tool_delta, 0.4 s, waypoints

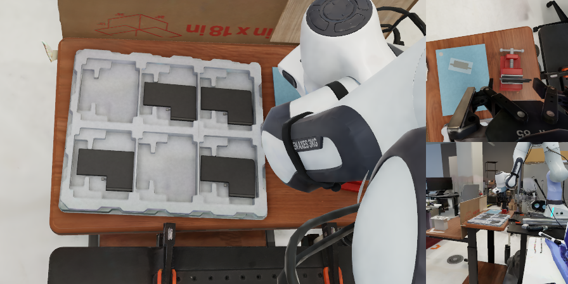R 333 765 338, 37 93 -4, -9 -1 -100, 79. Camera 851, 15 91 40, 99 -16 0

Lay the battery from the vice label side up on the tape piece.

R497500502499560503499
